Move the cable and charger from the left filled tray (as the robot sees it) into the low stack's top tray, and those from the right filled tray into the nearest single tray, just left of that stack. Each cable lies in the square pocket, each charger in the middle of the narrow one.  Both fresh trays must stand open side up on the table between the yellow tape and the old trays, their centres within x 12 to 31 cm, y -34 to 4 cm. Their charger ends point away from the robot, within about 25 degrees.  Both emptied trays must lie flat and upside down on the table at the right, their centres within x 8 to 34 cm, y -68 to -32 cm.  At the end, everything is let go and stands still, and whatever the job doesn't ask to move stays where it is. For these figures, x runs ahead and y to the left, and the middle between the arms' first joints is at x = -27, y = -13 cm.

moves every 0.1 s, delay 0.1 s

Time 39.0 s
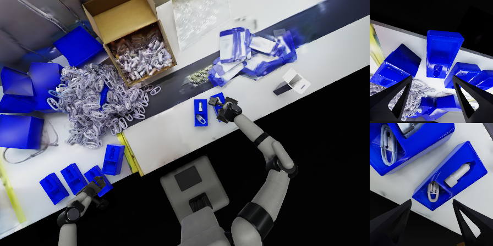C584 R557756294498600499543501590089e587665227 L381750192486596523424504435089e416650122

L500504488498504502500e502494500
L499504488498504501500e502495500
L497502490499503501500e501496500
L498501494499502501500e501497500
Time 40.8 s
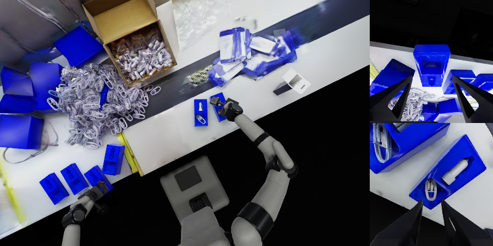C584 R559757294499600500544500590040e587665227 L381756187484597520420499440089e416650123

R498508499 L500507501
R499509498 L501507500
R497508498 L500507500
R497507500 L500506501
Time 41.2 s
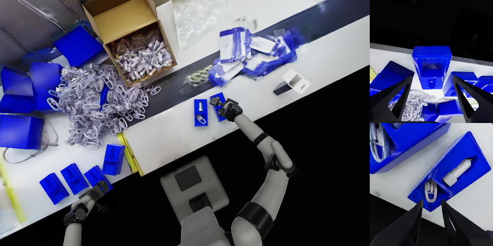C584 R559760294499600499544501590040e586666227 L381758187484597520420499440089e416651124

R497507500 L500507501
R498508499 L500507501
R498508499 L500507500
R498508499 L500507500
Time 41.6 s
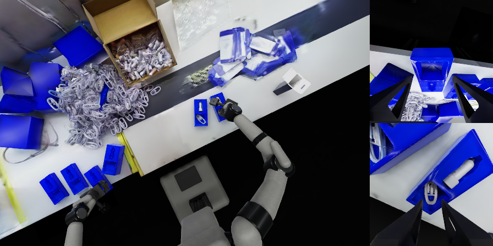C584 R559761294499600499544501590040e586667227 L381761187484597520420499440089e416653124

R497508500 L500506501
R497508500 L500506501
R497508499 L501507501
R498508499 L500507500
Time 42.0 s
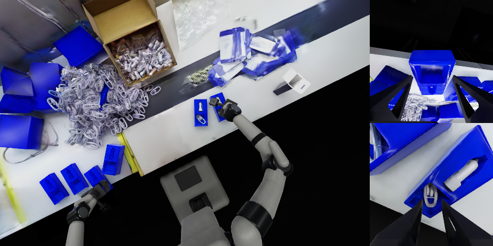C584 R559764294499600499544501590040e585669227 L381763187484597520420499440089e416655125

R498507499 L500507500
R498508499 L500507500
R497508500 L500507501
R497508499 L501507501
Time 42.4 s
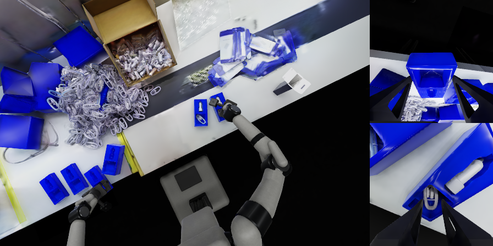C584 R559765295499600500544500590040e585670227 L381765187484597520420499440089e416656125

R500500500 L500500500
R500500500500500500500 L500500500
hold
hold
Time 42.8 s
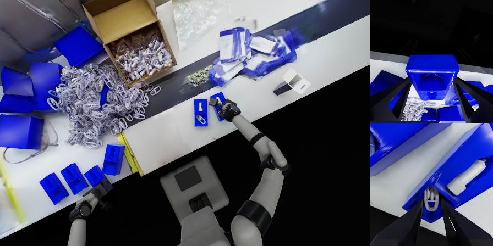C584 R559766295499600500544500590040e585669227 L381766187485597520420500440089e416657126

R499493500
R499485500
R499478501
R499476501
R500486499
R500495498
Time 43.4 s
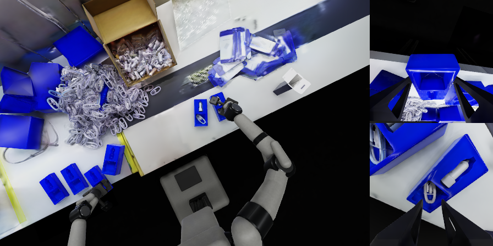C584 R559758296500600502544499590040e586666227 L381766187485597520420500440089e416657126

R499500497
R498501497
R498501497
R499501498
hold
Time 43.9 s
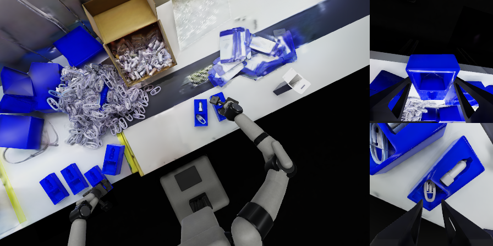C584 R559758296499600501544499590040e587666227 L381766187485597520420500440089e416657126

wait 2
R499502498
R498504497500499500500
R498504498
R500506498
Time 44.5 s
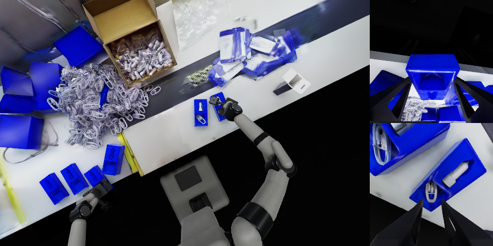C584 R558758295499600500543500590040e587666227 L381766187485597520420500440089e416657126

R500508499500499500500
R499508500
R499508500
R500508501
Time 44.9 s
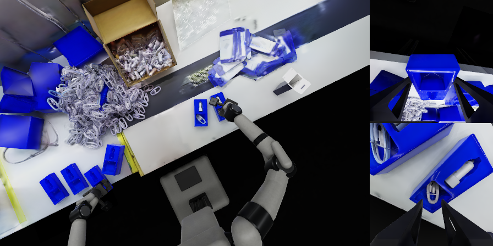C584 R558760294499600499543501590040e587667227 L381766187485597520420500440089e416657126

R499508501
R500508502
R500508502
R500508502
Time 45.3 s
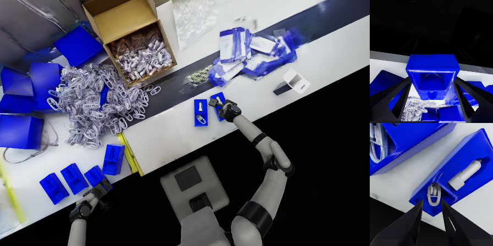C584 R558762293499600499543502590040e586668227 L381766187485597520420500440089e416657126

R500508502
R499508503
R499507503
R499507503
